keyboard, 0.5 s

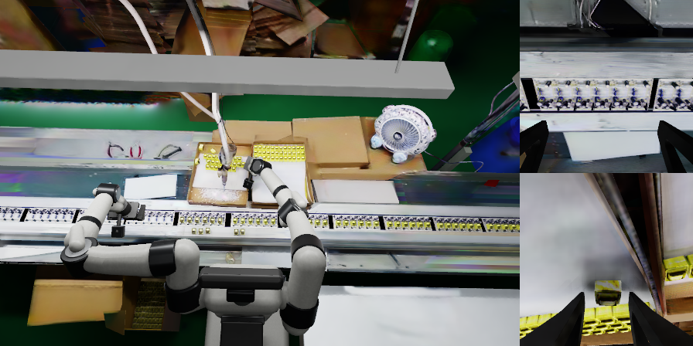R 21 1265 725, 19 89 41, -91 0 41, 36. L -497 1169 430, -1 100 0, -100 -1 2, 89. Camera 1288, 2 88 48, 100 -2 0

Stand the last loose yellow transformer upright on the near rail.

R> a1 x27
